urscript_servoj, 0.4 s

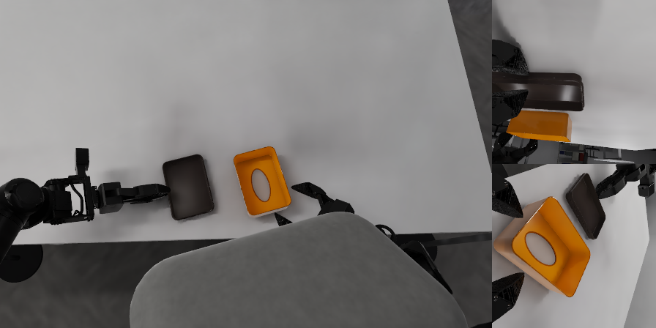R joints 32 -23 8 -119 7 13 38, 302 -86 50, 50 68 -53, 82 -58 3, 76. L joints -13 54 -31 -72 93 59 -30, 338 226 24, 20 -84 -50, 12 -48 87, 19. Camera 145 15 885, 29 -1 -96, -3 -100 0
servoj([0.5532, -0.3951, 0.1319, -2.0831, 0.1187, 0.2266, 0.6648]) # right
rq_move(45) # right
servoj([-0.2231, 0.9480, -0.5407, -1.2580, 1.6161, 1.0348, -0.5289]) # left
rq_move(202) # left

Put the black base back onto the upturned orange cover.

rq_move(46) # right
servoj([-0.2013, 0.9755, -0.5152, -1.3058, 1.6705, 1.0435, -0.4833]) # left
rq_move(255) # left
